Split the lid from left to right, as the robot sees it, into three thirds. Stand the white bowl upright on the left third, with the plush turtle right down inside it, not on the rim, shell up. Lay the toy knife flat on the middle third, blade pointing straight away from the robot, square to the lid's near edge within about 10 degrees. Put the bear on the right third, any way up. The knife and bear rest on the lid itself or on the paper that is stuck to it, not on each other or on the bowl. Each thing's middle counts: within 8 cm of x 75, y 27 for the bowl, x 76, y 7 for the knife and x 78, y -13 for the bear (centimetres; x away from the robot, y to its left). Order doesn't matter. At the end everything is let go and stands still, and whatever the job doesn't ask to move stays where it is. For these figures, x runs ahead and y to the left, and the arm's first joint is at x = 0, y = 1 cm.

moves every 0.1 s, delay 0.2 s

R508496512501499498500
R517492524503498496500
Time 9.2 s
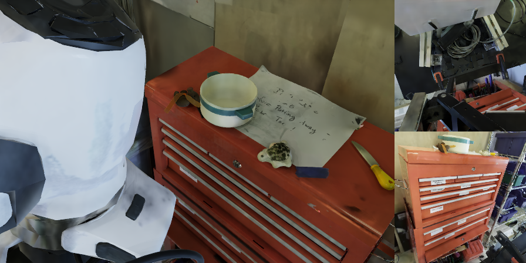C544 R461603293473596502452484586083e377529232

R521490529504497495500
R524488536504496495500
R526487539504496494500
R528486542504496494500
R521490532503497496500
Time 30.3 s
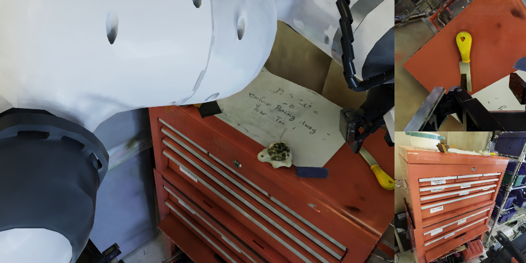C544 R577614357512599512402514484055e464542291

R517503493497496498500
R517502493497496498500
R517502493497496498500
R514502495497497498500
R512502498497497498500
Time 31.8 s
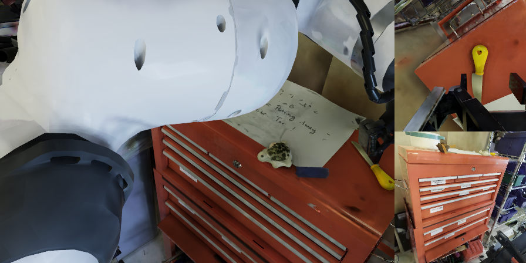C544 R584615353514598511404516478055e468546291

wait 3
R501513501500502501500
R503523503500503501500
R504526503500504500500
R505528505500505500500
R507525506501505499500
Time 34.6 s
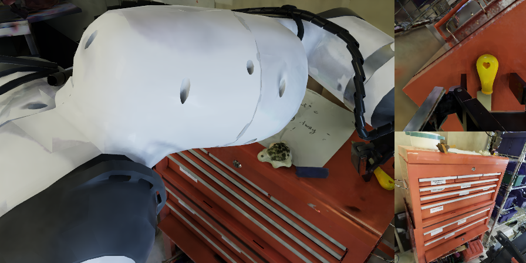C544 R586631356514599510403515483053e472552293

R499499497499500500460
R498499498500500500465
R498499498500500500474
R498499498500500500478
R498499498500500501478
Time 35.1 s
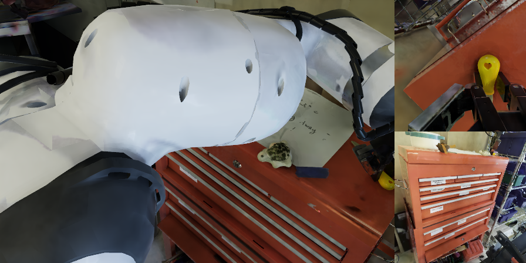C544 R586631356515598510403516483022e471552293

R498499499500500501478
R498499499
R498499499
R498499499
R498499500
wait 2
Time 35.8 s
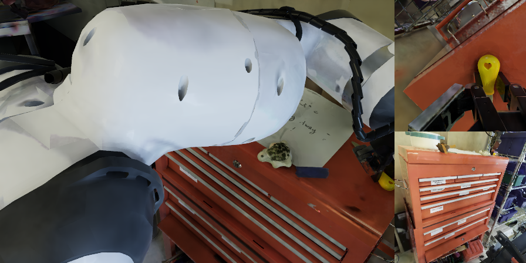C544 R586631355514598509403516483022e471552293

hold
hold
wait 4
R499484502
R497468503
R489463510500505500490
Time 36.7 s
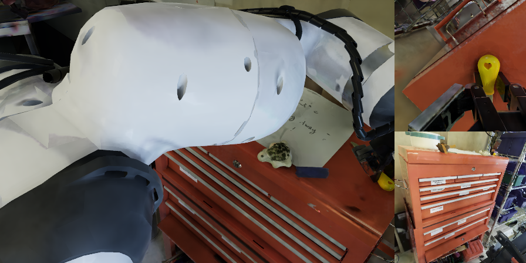C544 R586631355514599509403515483022e471551293

R481465517500510500490
R472479525500516500490
R466492528499520500490
R471501521498517500490
R470504519497518500490
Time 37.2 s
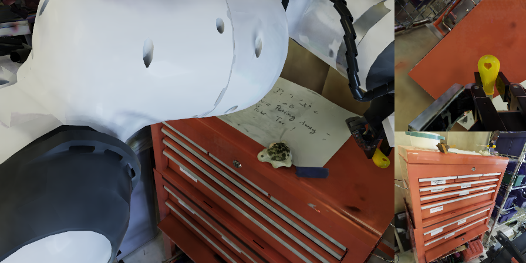C544 R580619361514599509401514494022e467547294

R470504517497520499490
R474502514498518499490
R471501517498518498490
R470500518498519498490
R474500516498517497490
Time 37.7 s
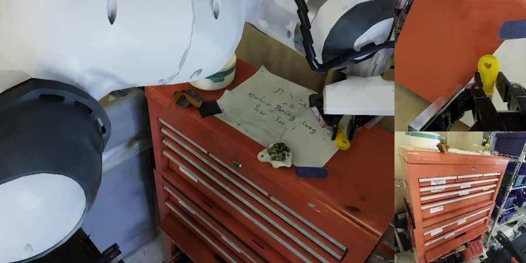C544 R566620372513599505402511518022e461544299

R472501518498518497490
R470501520498520497490
R475501517498518497490
R473501519498518497490
R471500520498519497490
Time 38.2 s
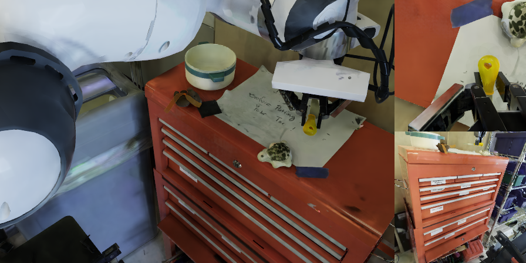C544 R556620380513599502408511539022e455542302

R474500516498517497490
R474501516498519497490
R476502515498522496490
R484502510498517496490
R489508508498511497490
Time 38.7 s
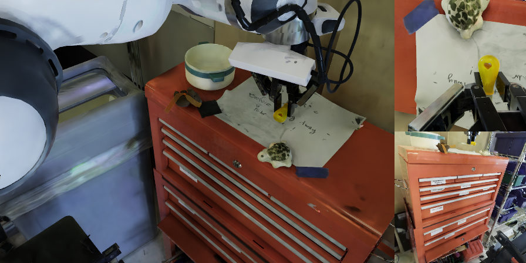C544 R544621389514599498420512559022e451541306

R494513505498506497490
R497517503498503497490
R498517504498502497490
R500516506499501497490
R503513508499501496490
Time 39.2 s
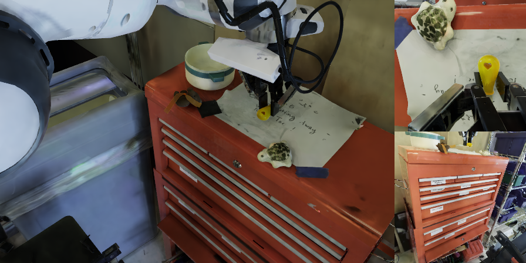C544 R538623392513599495428513568021e448541308

R506513507500500496490
R508513507500500496490
R509514507500500496490
R509512507500500496490
R509511507500500495490
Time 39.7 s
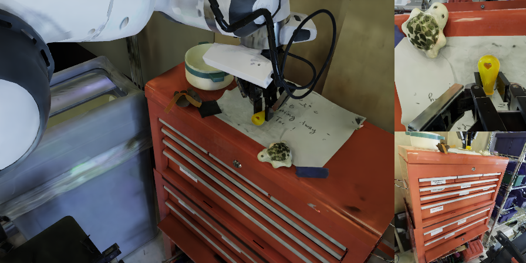C544 R536627392512599494429513569021e448541308

R509510507500499495490
R509508507500499496490
R508507506500499496490
R509506506501499496490
R509505507501499496490
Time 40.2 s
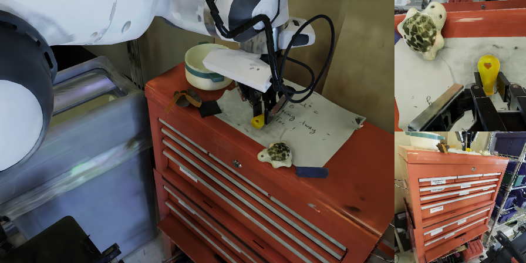C544 R536629392512599494429513569021e448542309

R509505506500499496520
R508505506500499496520
R507504505500500497520
R505504505500500497513
R503502503500500498505
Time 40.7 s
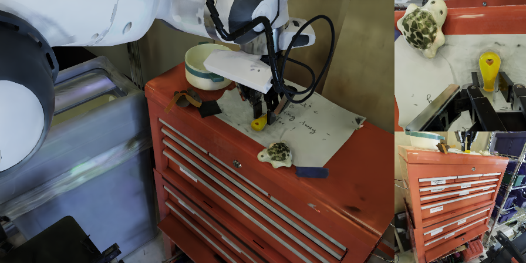C544 R537630393514599494429515569032e448542309

R502500502
hold
R501498500
hold
hold
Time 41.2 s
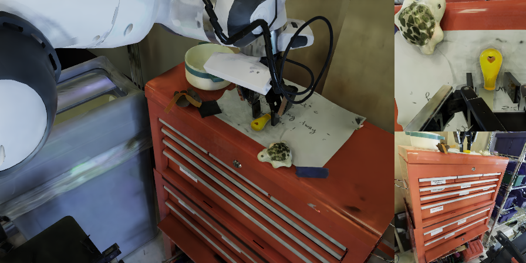C544 R538631394517598494429516568041e448543310

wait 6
R496482500
R493464500
R493458492501505501540
R492457483502510502540
R493469475503516503539
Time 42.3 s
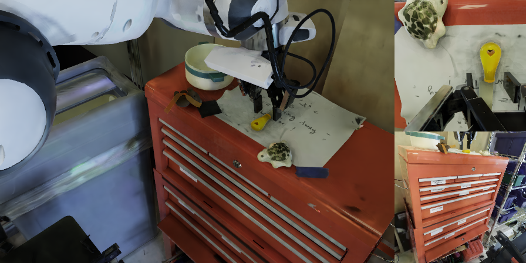C544 R539626395517598495429516569043e448542309

R494481470504520504530
R494493467505523505522
R492499464506524506514
R492501463506524506505
R492500463507525506500
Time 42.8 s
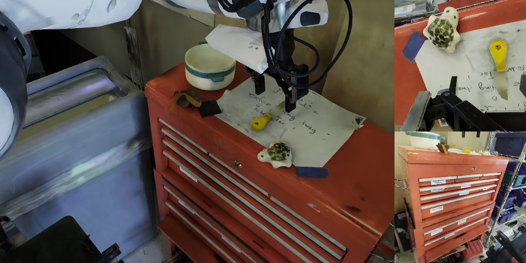C544 R540616386516599494448513585083e446537304

R491499466508523505500
R491498470508521505500
R490498475507517504500
R489499483506512504500
R489499487505510503500
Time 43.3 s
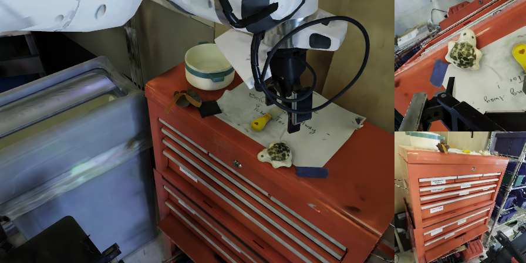C544 R541616375512599495472508596083e444533300

R490500489505509503500
R491500489505508503500
R492500489505508503500
R493499489505508503500
R493499489505508503500
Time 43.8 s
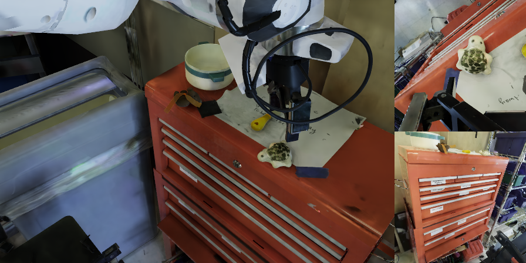C544 R541616371510599496484505599083e443531297

R492498491505506503500
R492499494505504502500
R491499497504502502500
R491499499504501502500
R491499499504501502500
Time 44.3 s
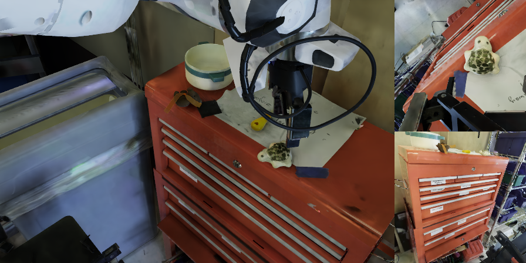C544 R541616368509600497491504600083e443530295

R491499499504501502500
R493499499503501502500
R495499498
R497499499
hold
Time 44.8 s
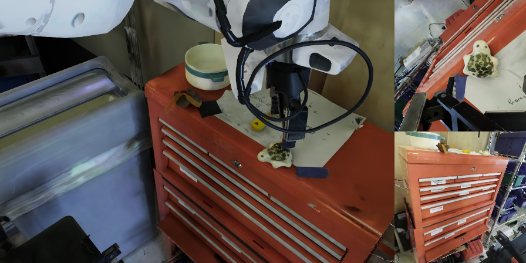C544 R539616368507600500493501600083e442528294

hold
R501501502
R501501502
R501501502
R502501501
R502501501
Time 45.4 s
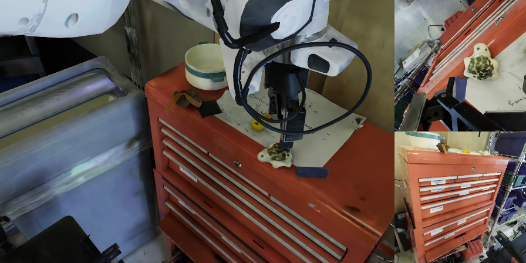C544 R538615367507600500493500600083e441528293

R502501501
R502500501
R502500501
R502500501
R502500501
R502500501
R502500501
R502500501
R502500501
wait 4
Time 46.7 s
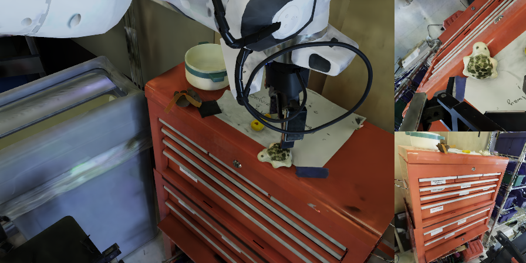C544 R539616368507600500492500600083e442528293

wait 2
R500513499
R501524498
R501527498
R501529499
R500526499
R499522500
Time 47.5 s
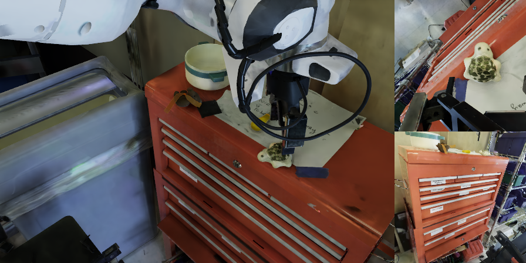C544 R540622367507600499492501600083e443530295

R498518500
R497512500
R497509499
R496509499
R497510499
